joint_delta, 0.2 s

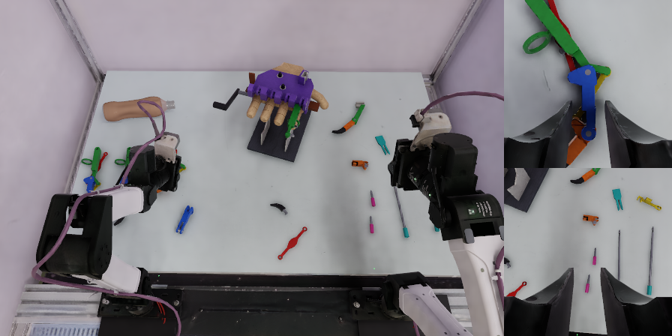R joints 6 47 61 -48 1 1, 242 -283 268, 83 7 -55, 9 -100 0, 27. L joints -2 87 30 17 8 11, 353 273 28, 76 -18 -63, -27 -96 -5, 33. Camera -174 18 958, 51 2 -86, 2 -100 -1

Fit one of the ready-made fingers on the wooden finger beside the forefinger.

R500500500500500500501 L500499503492500500502
